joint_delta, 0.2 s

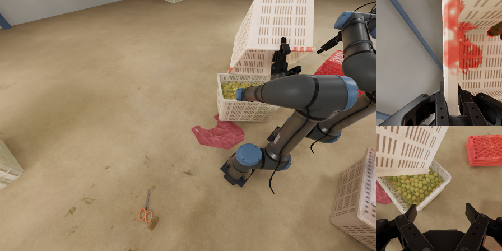R joints -158 -80 -92 -87 119 -67, 264 -588 601, 49 15 -86, 26 -96 -2, 88. L joints -138 -96 -127 84 89 88, 306 -163 743, 61 -45 66, 53 -39 -75, 19. Camera -135 668 1096, 51 -31 -80, -52 -86 0

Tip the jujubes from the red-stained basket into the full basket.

L501502508484499501481
